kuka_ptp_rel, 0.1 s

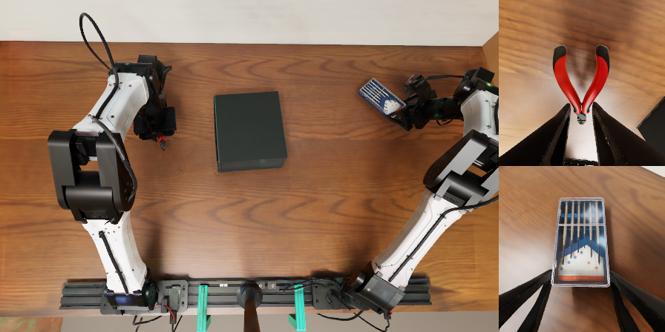R joints -33 148 127 -59 -37 -70, 502 -450 34, 42 44 -79, 68 -73 -4, 71. L joints -3 126 100 -68 1 -11, 405 240 46, -8 1 -100, 13 -99 -2, 28. Camera 64 27 790, 33 -4 -94, -2 -100 3

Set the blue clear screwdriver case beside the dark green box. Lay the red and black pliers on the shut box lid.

R: PTP_REL {A1 -0.06, A2 -0.09, A3 -0.32, A4 0.22, A5 -0.24, A6 -0.03}
R: GRIP(29.2)
L: PTP_REL {A1 -0.02, A2 0.19, A3 0.13, A4 -0.02, A5 0.00, A6 0.07}
L: GRIP(0.0)
